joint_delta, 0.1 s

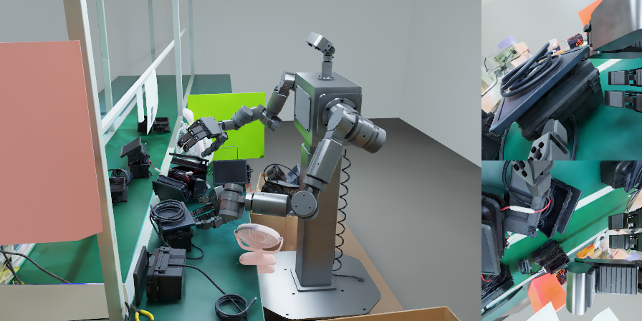R joints -76 56 -145 117 79 8 89, 515 -186 252, 57 2 -82, -74 -42 -53, 101, tips -59 -38 150, -91 -152 147, -67 -173 144, -6 -90 64. L joints -119 -68 -58 73 -82 -63 -32, 525 174 86, 84 34 -42, 30 -94 -17, 77, tips -58 70 137, -73 153 129, -53 184 130, -11 105 33. Camera 529 1772 906, -10 -93 -34, -99 11 0

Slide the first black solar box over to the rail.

R501501502501497500500502t500499500i500500500m500500500r500500500 L492494494477493492519501t500500500i500500500m500499500r500500499
